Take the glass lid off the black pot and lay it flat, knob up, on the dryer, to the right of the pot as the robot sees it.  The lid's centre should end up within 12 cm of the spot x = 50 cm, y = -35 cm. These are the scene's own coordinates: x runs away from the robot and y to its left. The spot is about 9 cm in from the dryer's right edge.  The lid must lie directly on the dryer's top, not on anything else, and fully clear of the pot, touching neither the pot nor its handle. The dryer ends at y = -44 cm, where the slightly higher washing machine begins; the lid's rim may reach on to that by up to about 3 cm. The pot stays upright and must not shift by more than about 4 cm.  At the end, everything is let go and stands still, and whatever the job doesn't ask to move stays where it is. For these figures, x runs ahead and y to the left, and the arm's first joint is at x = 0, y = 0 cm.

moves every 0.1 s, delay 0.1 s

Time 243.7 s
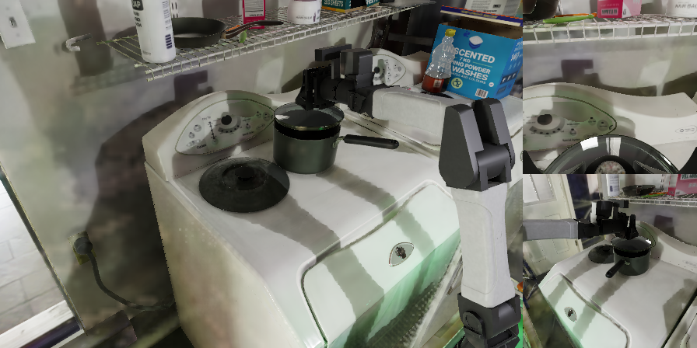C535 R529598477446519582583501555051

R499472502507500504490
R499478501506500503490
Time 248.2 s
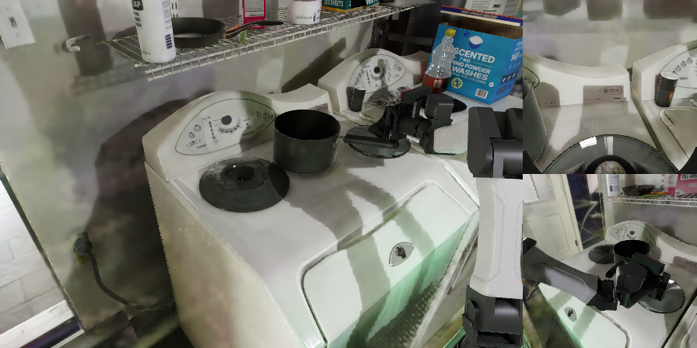C535 R585627490444511582583500556051

R494529500498497501490
R494525500498497501490
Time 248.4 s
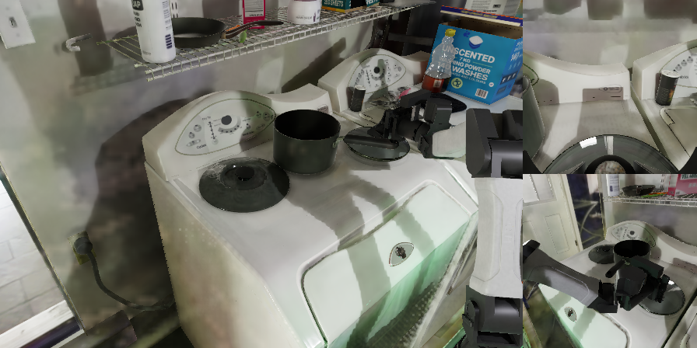C535 R585629490444510582582500557051

R494521499497497501490
R494519499497497501490
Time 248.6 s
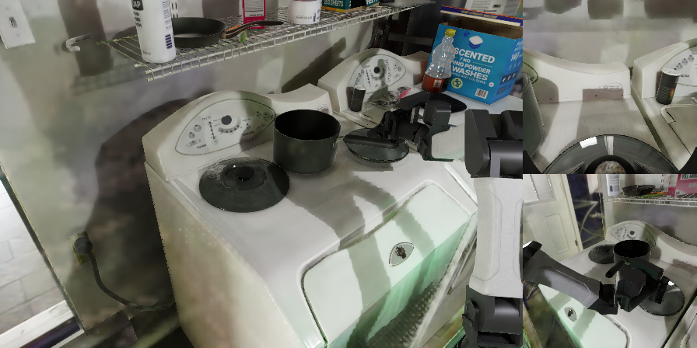C535 R585630490444509582582499557051

R494521499497497501490
R495521499496498501490
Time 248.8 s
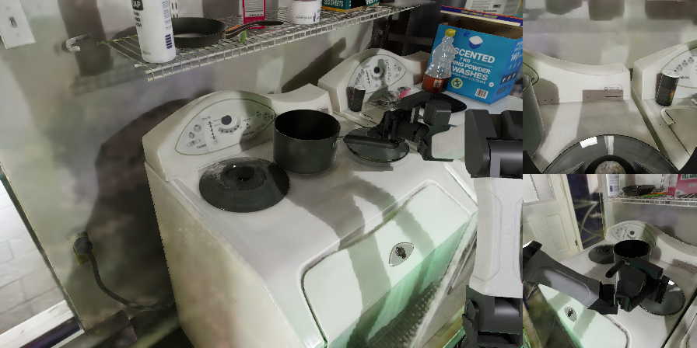C535 R585629490443509582582499557051

R495520499496498501490
R496515498497499501490
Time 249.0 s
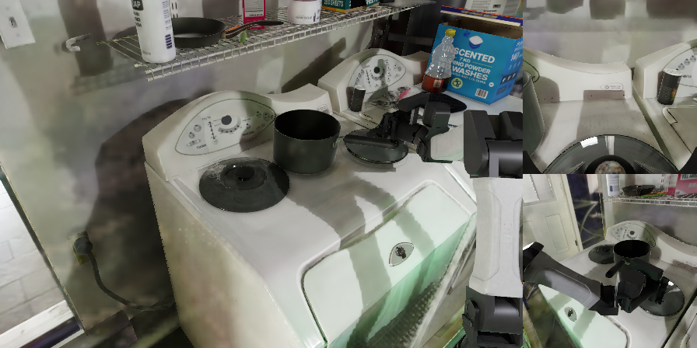C535 R585632490443509581582499558051

R497508498
R499504499
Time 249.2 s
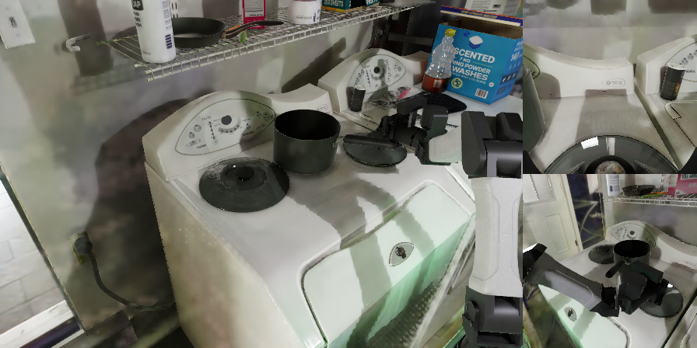C535 R584633490442510581581500558051

R499504499
R499504499
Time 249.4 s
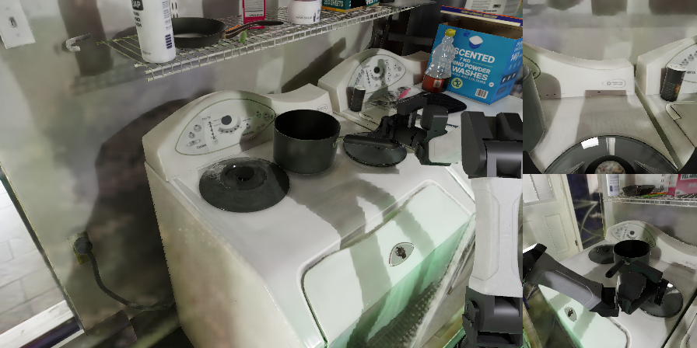C535 R584633490442509581581500558051

R499505499
R500504499
R500504499
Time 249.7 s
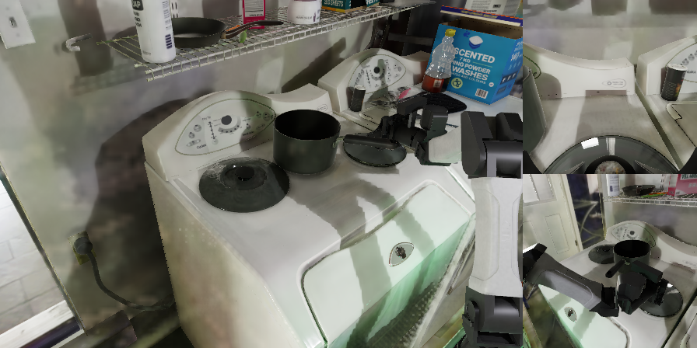C535 R584633490442509581581500559051

R500504499
R500504499
R500504499
R501503500
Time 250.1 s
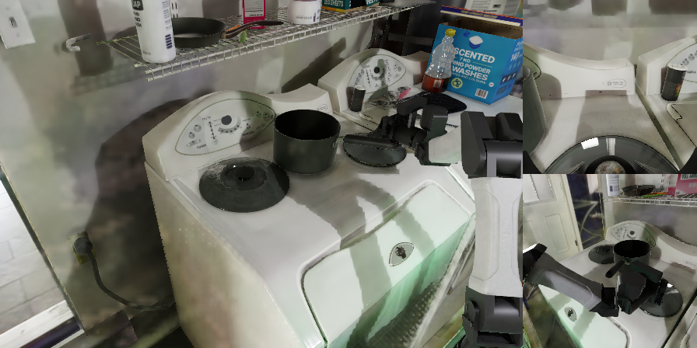C535 R584633490442509581581500559051

R500503500
R501503499
R500503500
R500503500
R500503500
R501503500
R501503500498500500524
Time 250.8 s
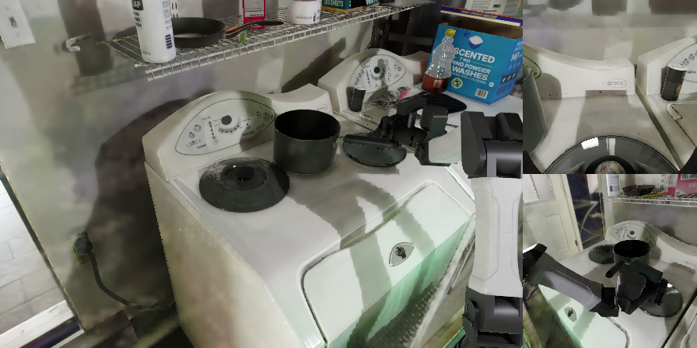C535 R584633490442509581581500559051

R500503500498500500524
R500503500498500500523
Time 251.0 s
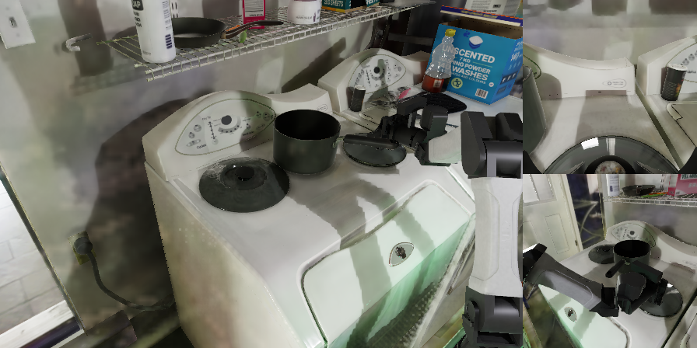C535 R584633490442509581581500559060

R501502500499500500505
R501502500
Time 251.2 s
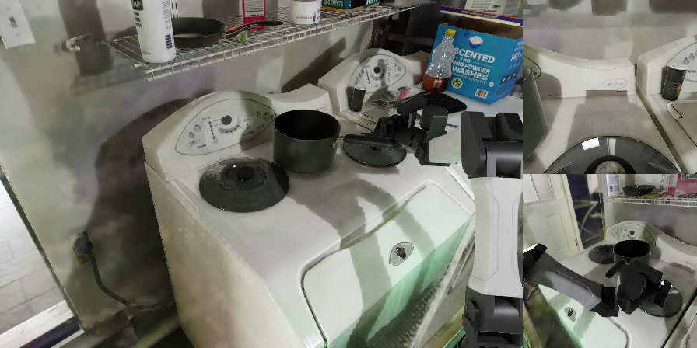C535 R583634490442510581581500559075

R501502500
hold
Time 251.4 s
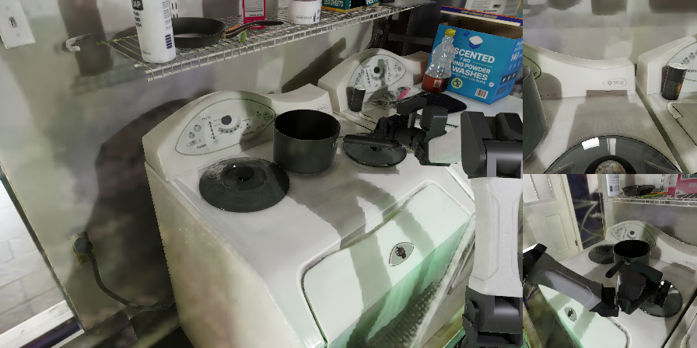C535 R583634490442510581581501559074

hold
R501489500
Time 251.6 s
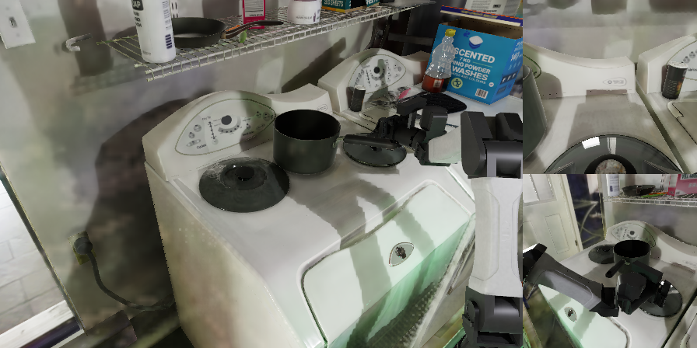C535 R583634490442510581581501559074

R501477500
R504458497
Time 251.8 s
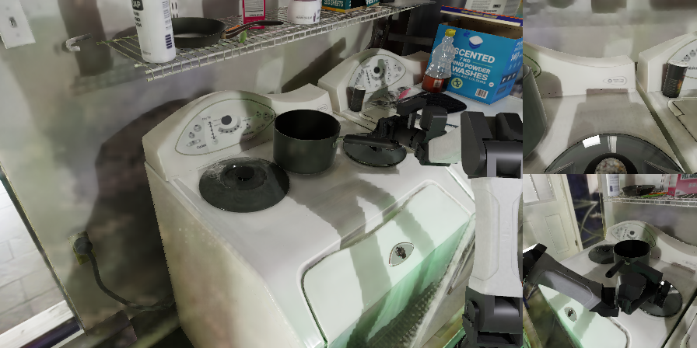C535 R583634490442511580581501559074

R507438494
R518427480504500499500
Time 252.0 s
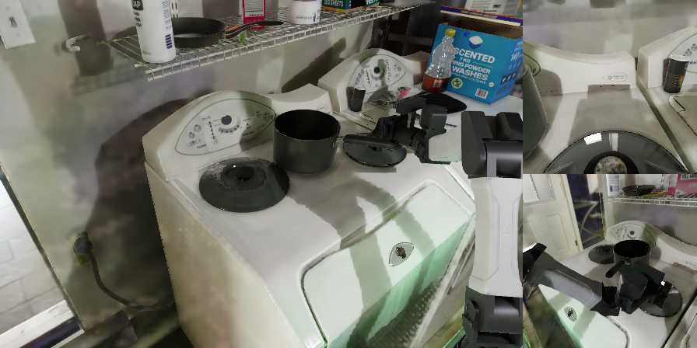C535 R583634489442514580581505559074

R527420467507499499500
R536433459507500499500
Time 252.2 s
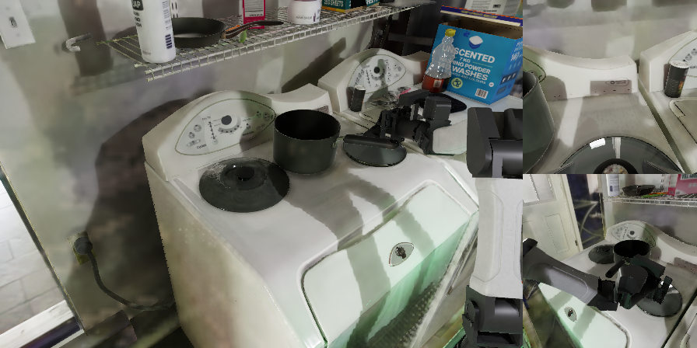C535 R584626487441514579580505559074

R539457455504500499500
R531483459
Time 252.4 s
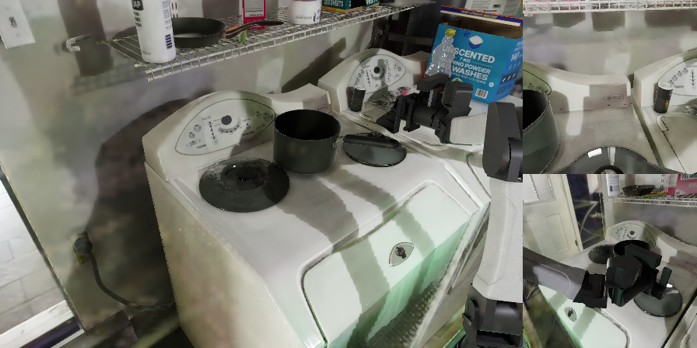C535 R589615483441510580581502559074

R521497465
R510499475
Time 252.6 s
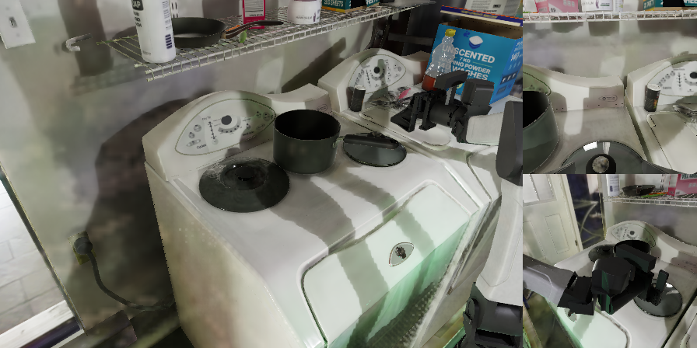C535 R598611476443510582582502557074

R502494484501498498500
R497487490504498498500
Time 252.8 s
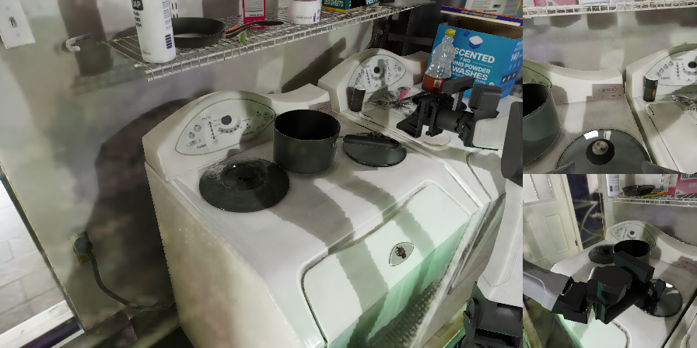C535 R601614473443512581582505557074

R497484492505498498500
R498484492505499498500
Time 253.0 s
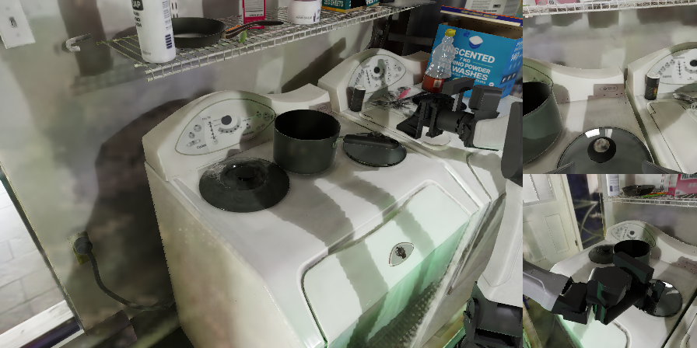C535 R600615473442513581582505558074

R499484493505499498500
R499485495505500498500
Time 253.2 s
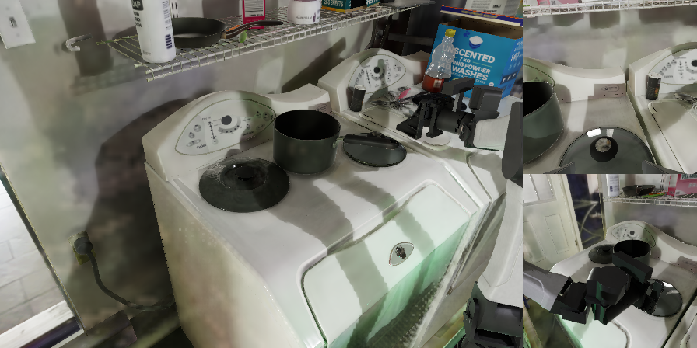C535 R600614472442512580581505558074

R500489498504500498500
R501496500
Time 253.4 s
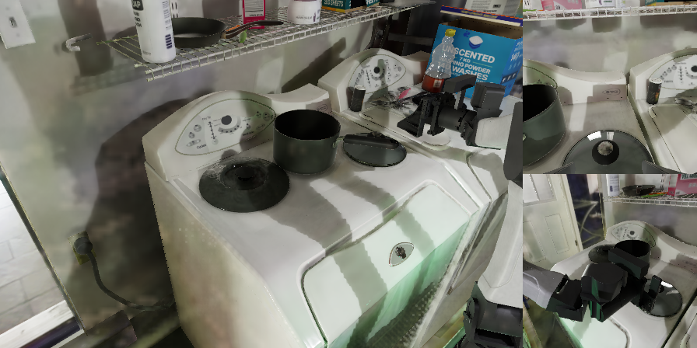C535 R600611471441511580581503559074

hold
R501503501
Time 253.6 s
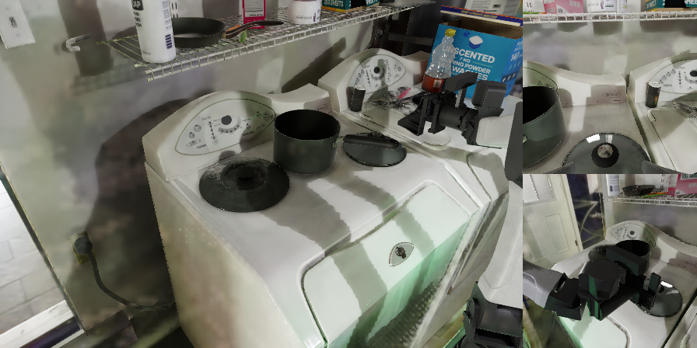C535 R600610471441510580581501559074

R501503501
R501502501
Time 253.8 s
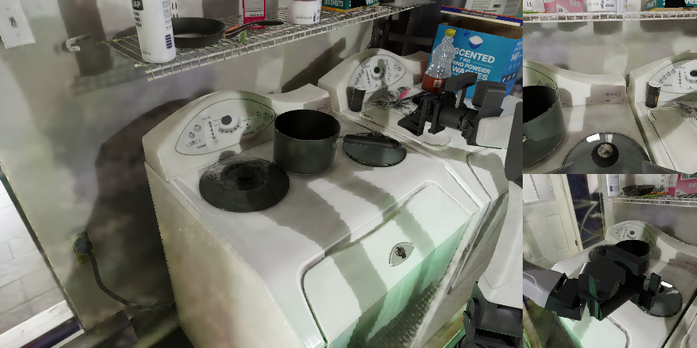C535 R600610471441510580581501559074

R501502501
R501502501
R500502501
R500502501
R500502501
R501502501
R501502501
R500502501
hold
hold
R501502501
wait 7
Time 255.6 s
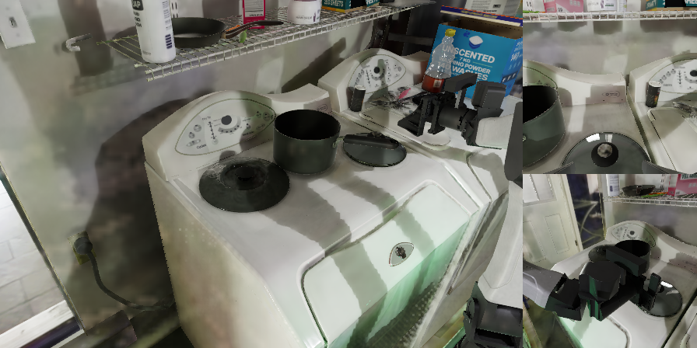C535 R600610471441510580581501559074

hold
hold
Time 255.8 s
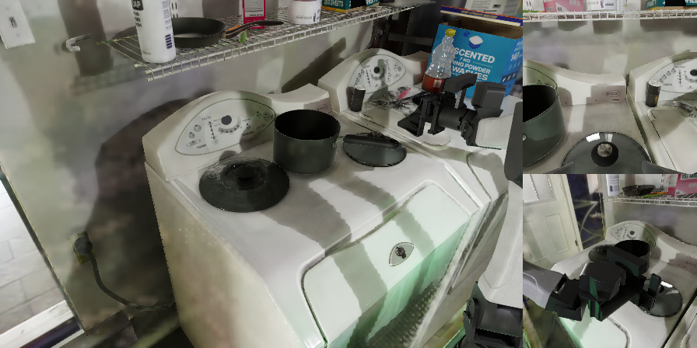C535 R600611471441510580581501559074

hold
hold
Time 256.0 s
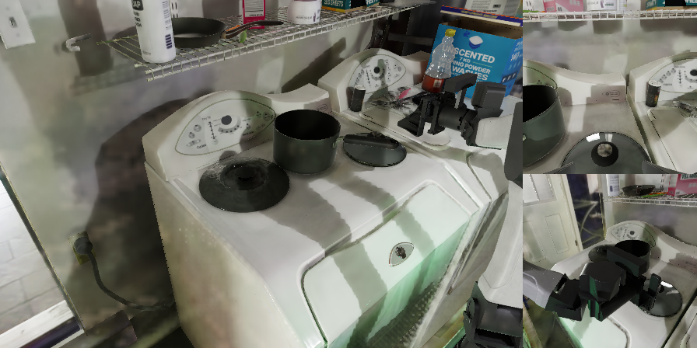C535 R600611471441510580581501559074

done
